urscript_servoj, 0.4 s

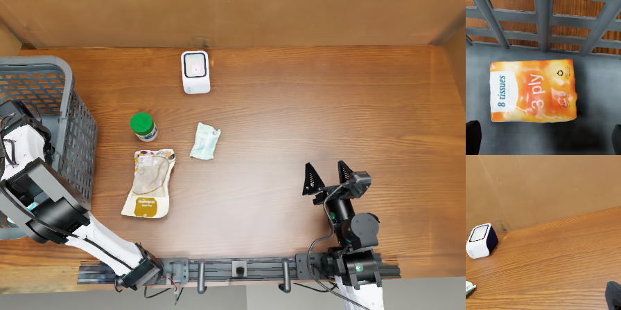R joints 5 2 0 -3 -4 18, 245 -217 180, 99 16 -6, 13 -93 -34, 99. L joints 39 119 87 -40 -30 -54, 311 603 84, -10 57 -81, 99 15 -1, 84. Camera 37 40 896, 32 -3 -95, -3 -100 2
servoj([0.0935, 0.0290, -0.0086, -0.0499, -0.0716, 0.3159]) # right
rq_move(0) # right
servoj([0.6802, 2.0693, 1.5266, -0.7001, -0.5294, -0.9414]) # left
rq_move(38) # left

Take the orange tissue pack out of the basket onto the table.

servoj([0.7315, 2.1248, 1.4753, -0.5938, -0.5018, -0.8718]) # left
rq_move(39) # left
